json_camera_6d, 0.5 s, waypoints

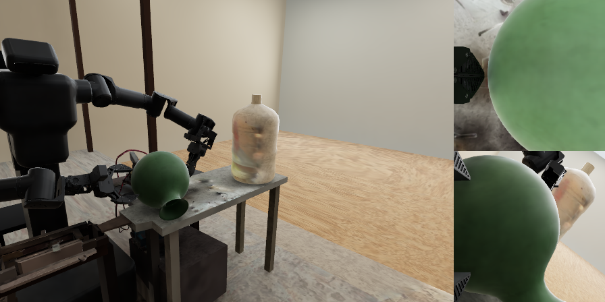R -375 133 1101, 66 2 76, 33 89 -31, 108. L -202 127 1298, -35 93 -13, -74 -20 64, 0. Camera 571, 2 -96 -27
{"right": {"position": [-0.375, 0.133, 1.101], "rotation": [0.678, -0.453, -0.579, 0.333, 0.891, -0.307], "gripper": 0.108}, "left": {"position": [-0.202, 0.127, 1.298], "rotation": [-0.570, -0.322, -0.756, -0.741, -0.195, 0.642], "gripper": 0.000}}

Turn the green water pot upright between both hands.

{"right": {"position": [-0.368, 0.132, 1.109], "rotation": [0.681, -0.455, -0.574, 0.338, 0.890, -0.305], "gripper": 0.096}, "left": {"position": [-0.209, 0.128, 1.290], "rotation": [-0.572, -0.323, -0.754, -0.740, -0.193, 0.644], "gripper": 0.000}}
